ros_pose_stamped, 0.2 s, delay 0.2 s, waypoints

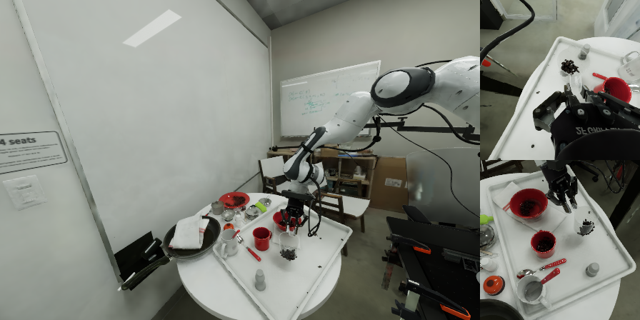R 547 -45 139, -3 63 -78, 100 7 2, 24. Camera 391 557 658, 55 -79 -26, -83 -55 -7
pose: {position: {x: 0.5467, y: -0.0455, z: 0.1388}, orientation: {x: -0.640, y: -0.693, z: -0.234, w: 0.235}}
gripper: {position: 0.0237}

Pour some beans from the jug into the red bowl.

pose: {position: {x: 0.5435, y: -0.0412, z: 0.1362}, orientation: {x: -0.643, y: -0.686, z: -0.231, w: 0.249}}
gripper: {position: 0.0000}
